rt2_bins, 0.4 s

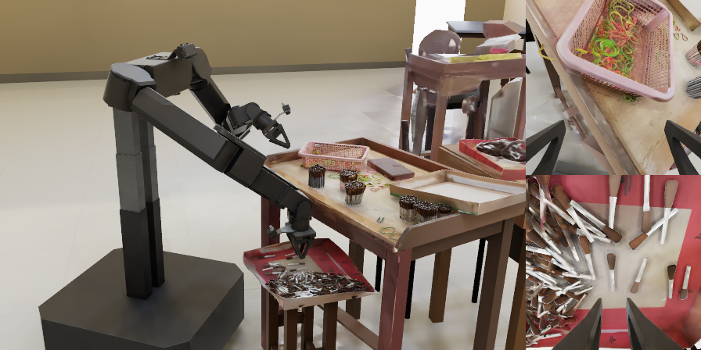R 530 -125 -170, 3 4 -100, -62 78 1, 23. L 368 224 65, 78 -3 -63, 27 -89 37, 99. Camera 998 -1725 695, -33 88 -34, 94 35 0

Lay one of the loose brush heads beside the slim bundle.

0 130 128 127 125 126 135 196 128 128 128 128 128 128 3
